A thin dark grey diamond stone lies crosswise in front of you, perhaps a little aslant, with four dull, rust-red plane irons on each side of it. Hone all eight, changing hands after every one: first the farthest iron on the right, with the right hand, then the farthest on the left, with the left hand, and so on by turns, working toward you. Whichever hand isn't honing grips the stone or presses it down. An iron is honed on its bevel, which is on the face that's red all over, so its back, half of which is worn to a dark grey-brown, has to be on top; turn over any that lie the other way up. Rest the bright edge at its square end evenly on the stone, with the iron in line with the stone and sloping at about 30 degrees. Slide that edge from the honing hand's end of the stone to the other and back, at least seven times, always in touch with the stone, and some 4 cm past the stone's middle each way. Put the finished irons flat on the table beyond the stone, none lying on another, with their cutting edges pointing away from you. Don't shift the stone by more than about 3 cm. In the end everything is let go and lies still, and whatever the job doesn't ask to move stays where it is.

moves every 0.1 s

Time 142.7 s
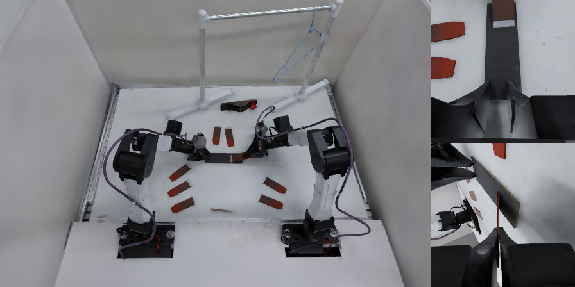C560 R523733375412547504547588500002 L488736378593537496495502400019

R475502512501504497498 L495509497496498505500
R474502512501505497498 L495509497496498505500
R474502511501505496498 L495509497496498505500
R474502511501505497498 L495509497496498505500
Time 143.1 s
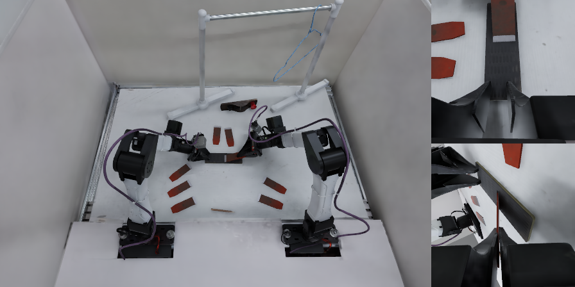C560 R516733375413548505548587499002 L488736378593537496495502400019

R474501511501506497498 L495509496496498505500
R474501511501506497498 L495509496496498505500
R473501511502507497498 L495509496496498505500
R473501511502507497498 L495509497496498505500
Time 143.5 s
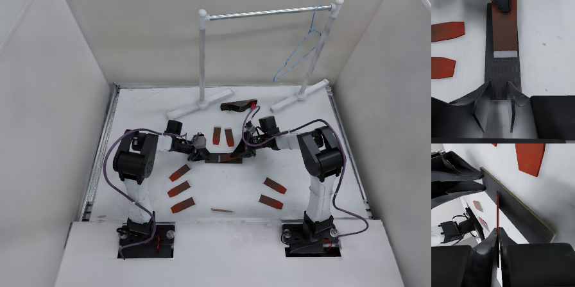C560 R510732375414550506550587498002 L488736378593537496495502400019

R473501511502508497498 L495509497496498505500
R474501511502508497498 L495509497496498505500
R496503509501504498498 L495509497496498505500
R517506506500500499498 L495509497496498505500
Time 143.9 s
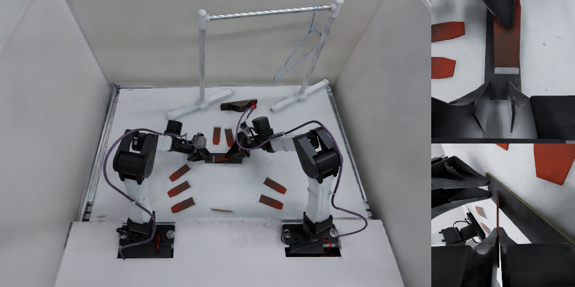C560 R504732374414551508551586497002 L488736378593537496495502400019

R529507505499498499498 L495509496496498505500
R539507503500497500498 L495509497496498505500
R544507502500496501498 L495509497496498505500
R545507501501496501498 L495509497496498505500
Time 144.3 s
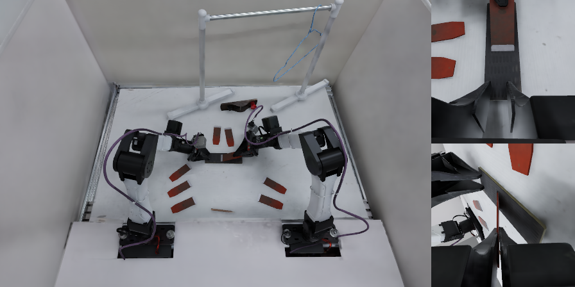C560 R515733375413549506549587498002 L488736378593537496495502400019

R547507499501497501498 L495509497496498505500
R547506498501497501498 L495509496496498505500
R537506497 L495509497496498505500
R516505500501499499498 L495509497496498505500
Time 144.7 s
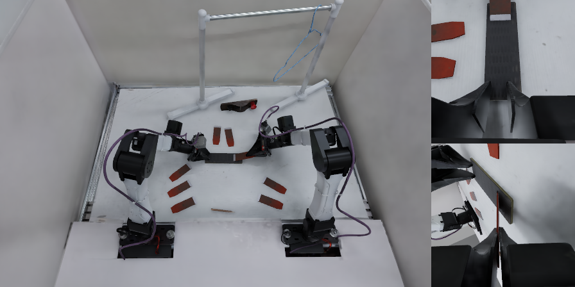C560 R529733376412546506546589498002 L488736378593537496495502400019

R495504506502500498498 L495509496496498505500
R482504508502500497498 L495509497496498505500
R475503508502500497498 L495509497496498505500
R472503508502501496498 L495509497496498505500
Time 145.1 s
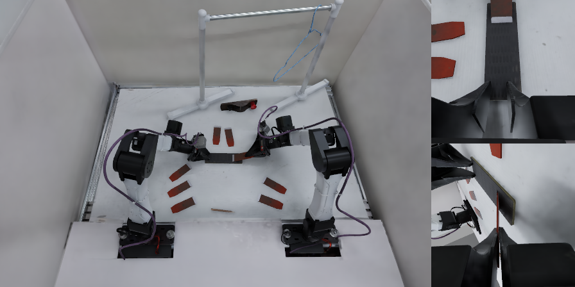C560 R525733375412547505547588500002 L488736378593537496495502400019

R473503510501503496498 L495509497496498505500
R474502511501504496498 L495509497496498505500
R475502512501505497498 L495509497496498505500
R475502511501505497498 L495509497496498505500
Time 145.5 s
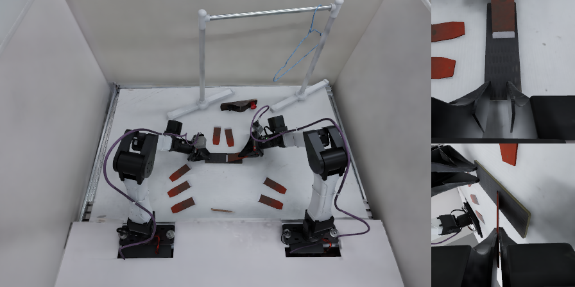C560 R518733375412548505548588500002 L488736378593537496495502400019

R474502511501505497498 L495509497496498505500
R474501511501506497498 L495509497496498505500
R474501511501506497498 L495509497496498505500
R473501511502507497498 L495509497496498505500
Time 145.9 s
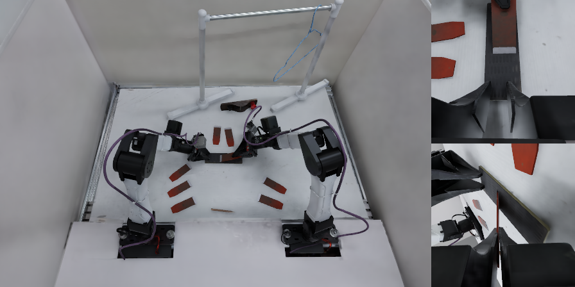C560 R511732375413550506550587498002 L488736378593537496495502400019

R473501511502507497498 L495509497496498505500
R473501511502508497498 L495509497496498505500
R474500511502508498498 L495509497497498505500
R496503509501504498498 L495509497497498505500
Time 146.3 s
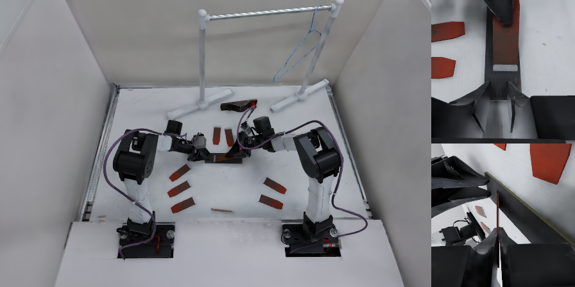C560 R505732374414551508551586497002 L488736378593537496495502400019

R517505506500500499498 L495509497496498505500
R529507505499498499498 L495509497496498505500
R540507504500496500498 L495509497496498505500
R544507503501496501498 L495509497496498505500
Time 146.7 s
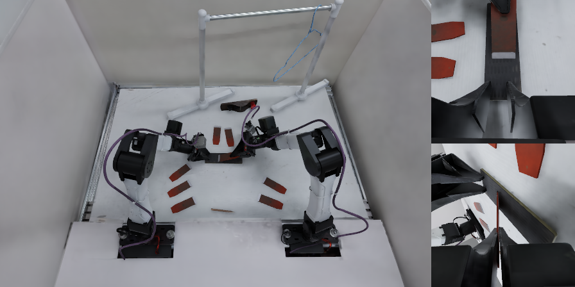C560 R512732375414550506550587497002 L488736378593537496495502400019

R545507501501496501498 L495509497496498505500
R547506500501497501498 L495509497496498505500
R547506498501497501498 L495509497496498505500
R537506497 L495509496496498505500
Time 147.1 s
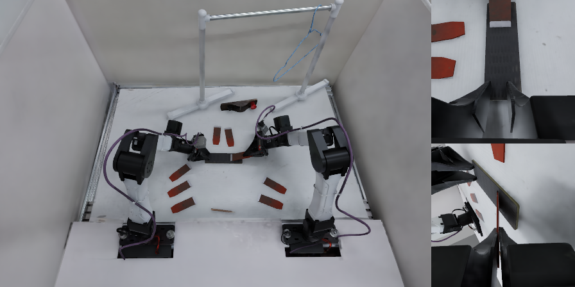C560 R526733376412547506547588498002 L488736378593537496495502400019

R522501498499503498498 L495495496496498505500
R509497500497509495498 L495482496496498505500
R502491506494516492498 L495482497496498504500
R501485511492522489498 L498482500
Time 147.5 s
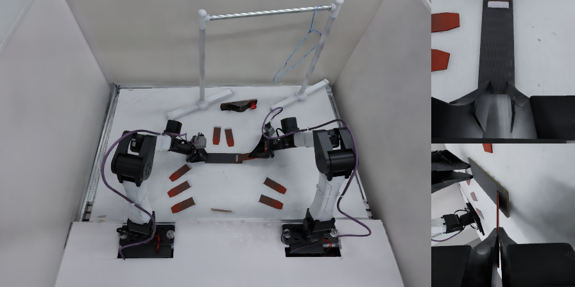C560 R530732374413549510548587491002 L486736376591542496497497400019

R498481521492526487498 L502483504
R496479528493527487498 L504483506503501498500
R495479532493529488498 L504483506503501498500
R496482533493530488498 L504483507503501498500
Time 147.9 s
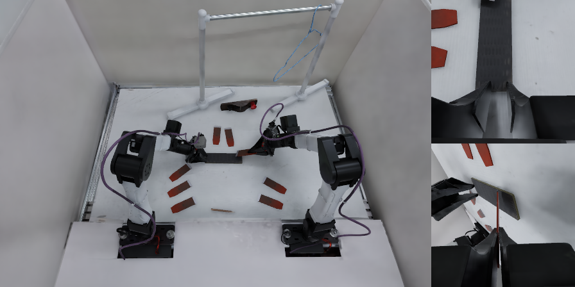C560 R529729377422559520554580475002 L486736375590543496497496400019

R497482535493530489498 L502478506503496499536
R497481537494531489498 L500473506504491500536
R498478540495531489498 L492470502505485501527
R498477540495531489498 L486470497506482501500
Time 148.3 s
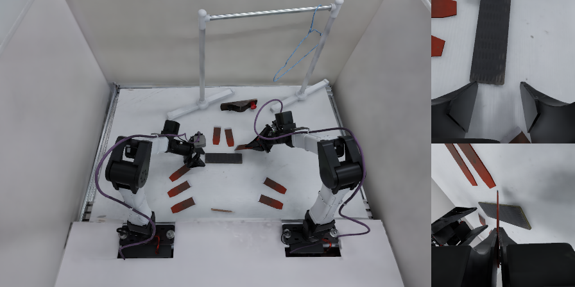C560 R527727385437571532554569452002 L482733372587549502507491401055

R499478539495531488498 L481475495506480502500
R499479538494531488498 L477480497506479502500
R500482536494532488498 L476485498506479502500
R501486535493532488498 L475488498506479502500
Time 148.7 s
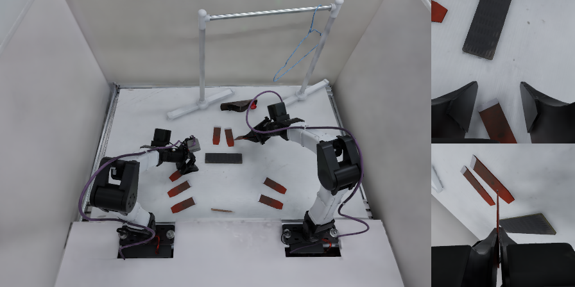C560 R525721394453578540547561436002 L473730366581556519528491405055

R502492534492532488498 L475491498506479503500
R503499533490532487498 L475492498507479503500
R504502532490533487498 L475495498507479503500
R505503529491531487498 L477496499507480503500
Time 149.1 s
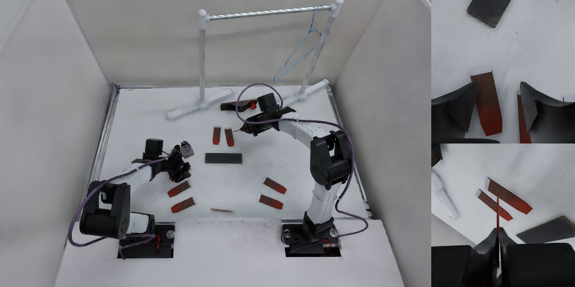C560 R523720402470586542535550421002 L464731359570563534549492413055

R507502522494526489498 L484495504507485501500
R508503518495523490498 L488496507508488500500
R508503516496520491498 L491497508508491499500
R506502517497519491498 L492499507508493499500
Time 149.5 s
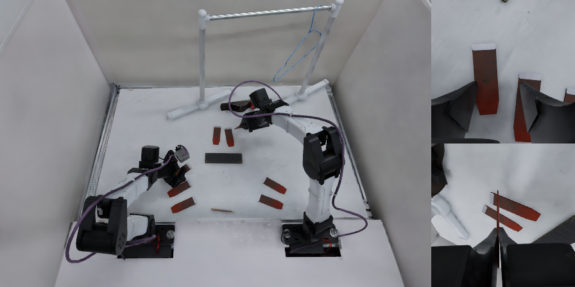C560 R523721406483591539523542412002 L458734356562567541560494420055

R505502516498516492498 L495495510509494498500
R505502513499514492498 L498492513510496498500
R506502511499514492498 L500493514510498497500
R505502511499514492498 L502494514511500497500
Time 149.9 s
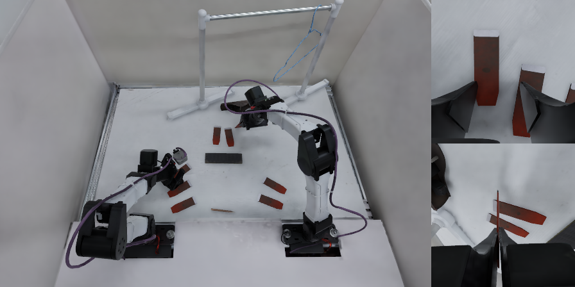C560 R523722409490593536516537409002 L455736354558569544565494424055

R505503510500514492498 L502495514511501496500
R505503509500513492498 L503495515511501496500
R506502507501511493498 L504493516511502496500
R506500508502508494498 L505492515510502496500
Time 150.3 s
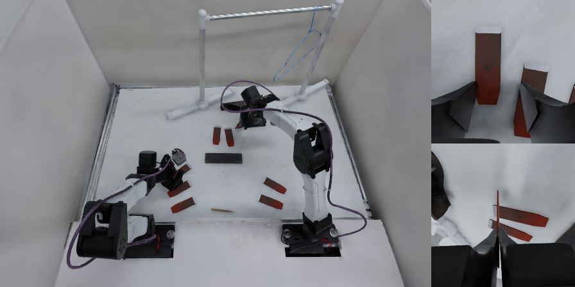C560 R523724409496594534510534406002 L454737354558568545566495425055

R506498508503506495498 L505492514510502497500
R505497508503505496498 L506492514509502497500
R504497509503505496498 L506493514509503497500
R503497508503504496498 L506492514509503497500
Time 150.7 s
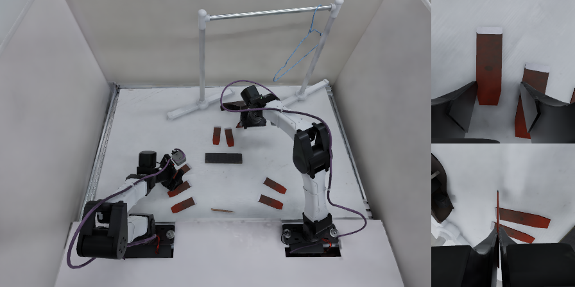C560 R524723410499594535508535406002 L454737355558568546566495425055

R503499505502503497498 L506492513509503497500
R502500502501501498498 L505492511508502497500
L505492510507502497500
L505492509506502498500
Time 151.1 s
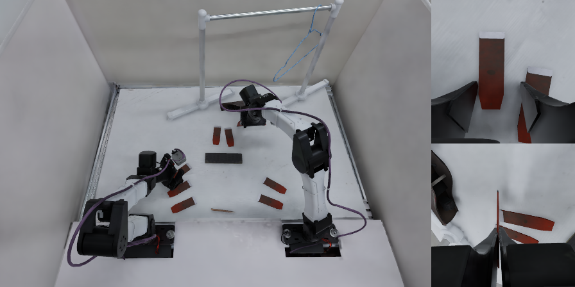C560 R525723411502593536507536407002 L455737356559565548565497424055

L504493507505502498500
L502494505503501499500
L501496502
hold
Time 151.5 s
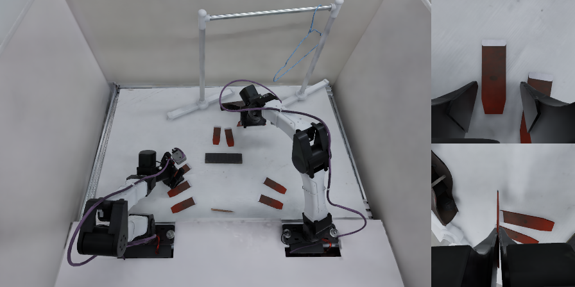C560 R525723411502593536507536407002 L456736358560563549564499423055

hold
hold
R500506500 L497500503
R500511500 L494501506
R500514500 L494503506
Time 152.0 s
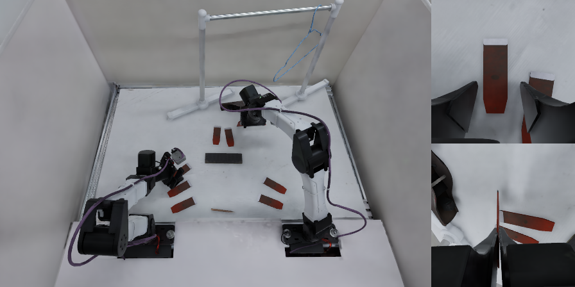C560 R525724411502593536507536407002 L455736358560563550564499424055

R500516500 L496504505
R500513499500500500540 L499502505
R500509500500500500540 L500500506
R500506500501500500536 L500501506
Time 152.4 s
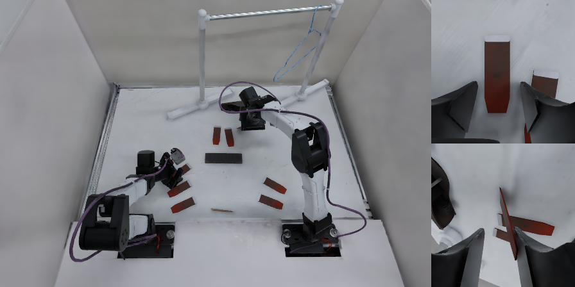C560 R525726411502593536507536407040 L454737358560563549564498423055

R500506499500500500505 L500502504
R500511496 L500503503
R500516492 L500503503
R501518481 L500505502
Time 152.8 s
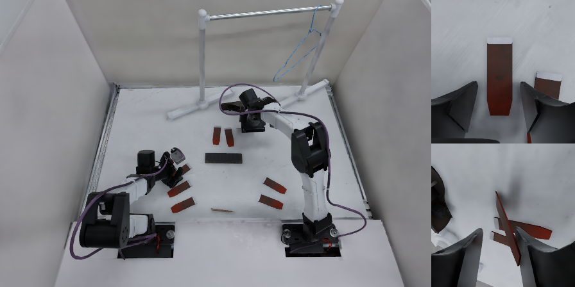C560 R525730410503594535507534406043 L454737359560562550564499423055

R501513472 L500506500
R499505466503500501500 L500506499
R498491468506501503500 L499507498
R497482472507501504500 L499508497499500500493
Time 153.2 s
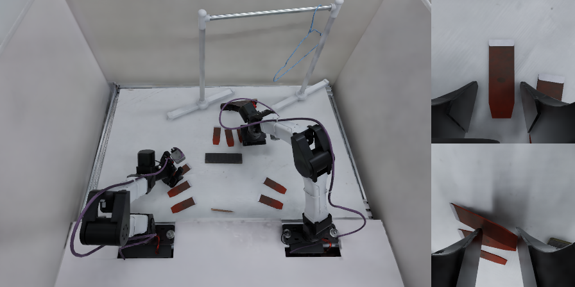C560 R526738397504595530510530405043 L455738360561562550564500423054

R498483475507502504500 L499508497498500500493
R498481487509496506500 L499508496498499500492
R498479495511491508500 L498508495
R497473501513484511500 L497509495497499501460
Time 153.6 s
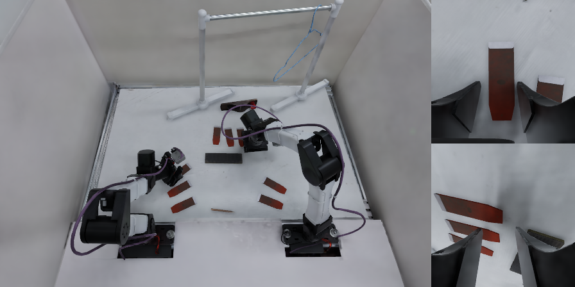C560 R527736391501594533511533406043 L455738360562560550563500422047

R495468503514478513500 L497509495497499501460
R495465501515475514500 L497508495497498502464
R495464500516473515500 L496508496497498502467
R493466497516472515500 L496493496497498502467
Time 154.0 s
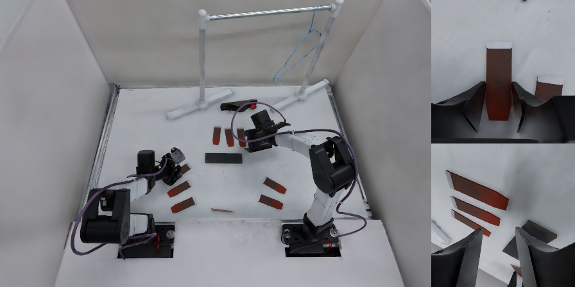C560 R527730390483589542525545414043 L455738360562560550563500422033

R491467495515471514500 L496478496497498502467
R491472497513477512500 L496476495497498502490
R491472495513476512500 L500471501
R492471492514475513500 L504472506
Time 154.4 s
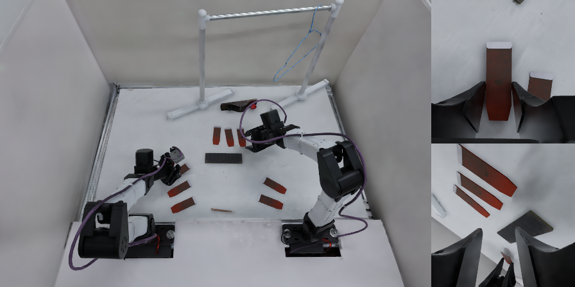C560 R526725388466583543536554424043 L455733358562561549563499423033

R494469490515472514500 L515471508500503500490
R495466489517471515500 L526466511502507497490
R493464488518470516500 L535463514504511494490
R492465485518469516500 L539464514504513492490
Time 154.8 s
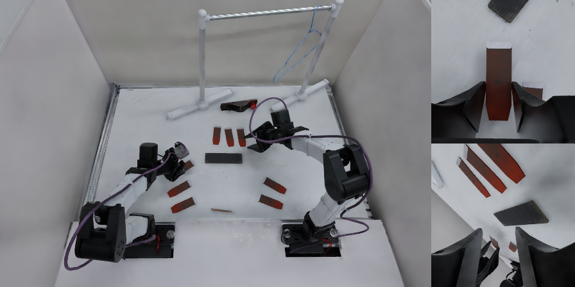C560 R527720385448575541545565438043 L461726360566560545557499418033

R492465483518469516500 L543467513504516490490
R492465482518469516500 L547468512504518489490
R493466480518469516500 L549467513505518488490
R493466479518468516500 L551464516507519487490
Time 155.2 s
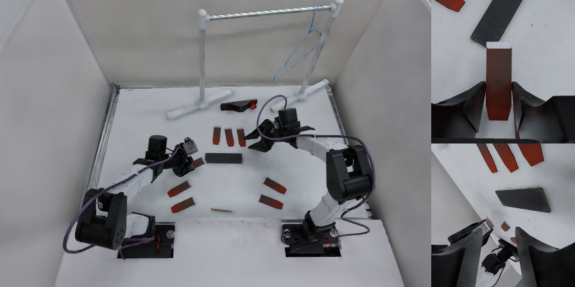C560 R526715381430564533549576457043 L472722362576556534543496410033

R494466478518468517500 L552463517508519486490
R494466478518468517500 L552462517508519486490
R493467478517469517500 L553463516509520486490
R493471478516470516500 L550463514508519486490
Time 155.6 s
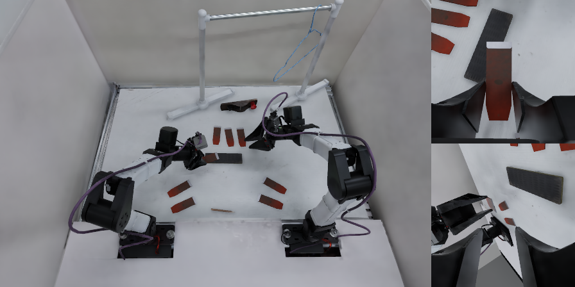C560 R525708377417550522547586481043 L486717366586547522527495404033

R494478481512476513500 L540468512508515488490
R495483482509480512500 L534470510507513489490
R496484484507484510500 L531472508507512490490
R495485486506486510500 L530473508506511491490
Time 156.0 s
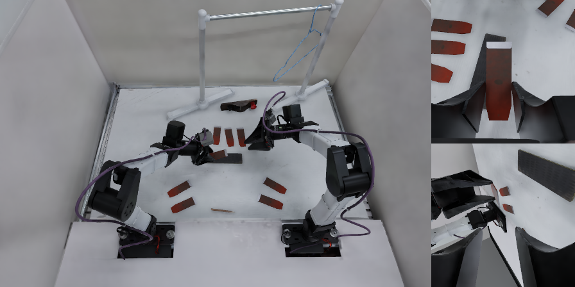C560 R524706373411543511543590495043 L494714368590540514516496401033

R495485488505488509500 L528474507506511492490
R495486490504489508500 L524476506505509493490
R496488491503492507500 L521477506505509493490
R496489493503494506500 L520478505505508493490
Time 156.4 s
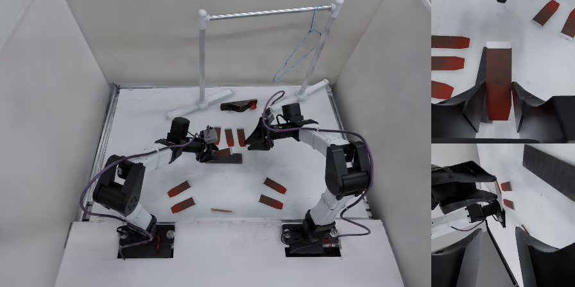C560 R524704372409541508541591500043 L498712369593537508510497401033

R495490493502495506500 L520479505505509493490
R494491493502495506500 L520479504506509493490
R493491493502495506500 L519479504506509494490
R493491493502495506500 L515480503506507494490
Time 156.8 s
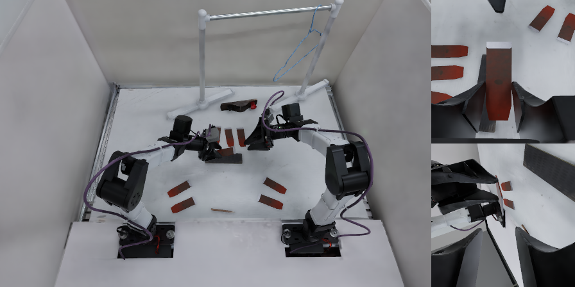C560 R523704372409541507541591500043 L501711370594534504505497400033

R494491493501496506500 L513481503505506495490
R495491494501496505500 L510483502505504496490
R496492493501496505500 L510484502504504496490
R496493493500496505500 L510484503505504496490
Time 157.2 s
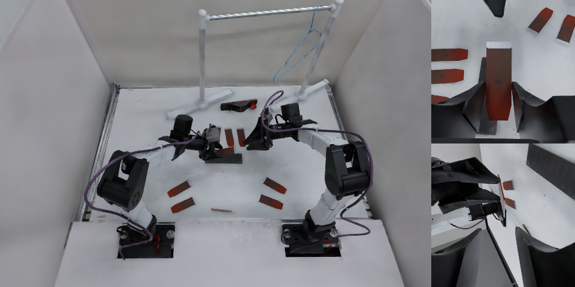C560 R522703371408539506539592502043 L502711370594533503504498400033

R498494495500497504500 L509484503504504496490
R499496497 L508485503504503497490
R500499498 L505490502503502498490
L503496500
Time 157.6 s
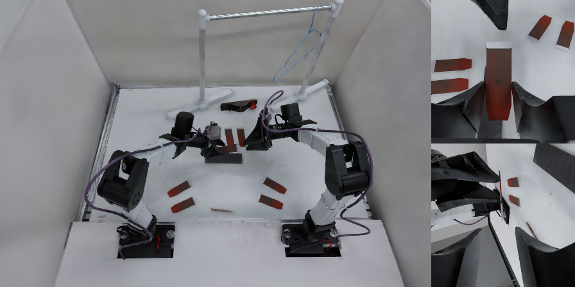C560 R522702370407536504536593503043 L504707371595530502501501400033

hold
hold
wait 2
R490511501500502497500
R480522501499504495500
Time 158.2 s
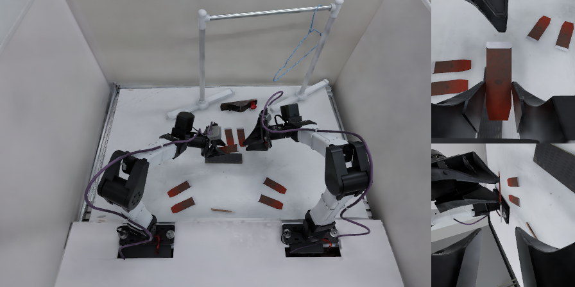C560 R521703369407536503536593503043 L504707371595530501501502400033

R480524501499504494500
R479521506499505495500
R482516513501506496500
R486506514501504499482
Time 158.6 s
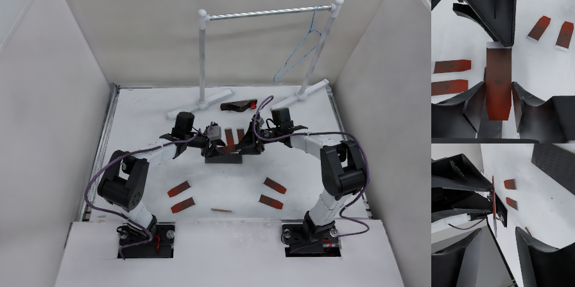C560 R514707368408538503538592502041 L504707371595530501501502400033

R489496511502501502482
R495494511502501502487
R497494511
R498495510501501501474
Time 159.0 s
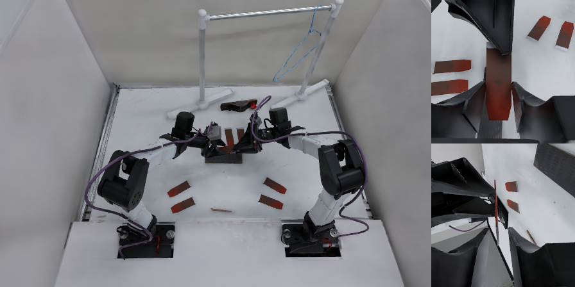C560 R513707368407537504537593502022 L504707371595530501501502400033

R498496509501501501474
R498497508501500501483
R498497508
R498497508
